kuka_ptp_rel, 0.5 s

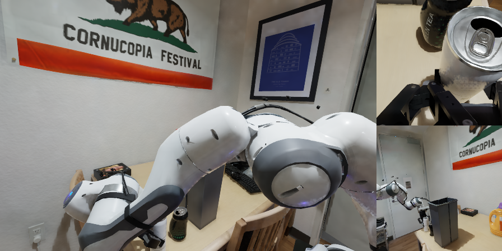R joints 38 54 -14 -78 -20 97 -46, 578 163 64, -22 -67 -71, -97 21 9, 55. Camera 194 502 569, 62 -76 -17, -76 -64 7

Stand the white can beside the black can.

PTP_REL {A1 0.01, A2 -0.05, A3 0.03, A4 -0.08, A5 -0.02, A6 0.01, A7 -0.32}
GRIP(15.0)
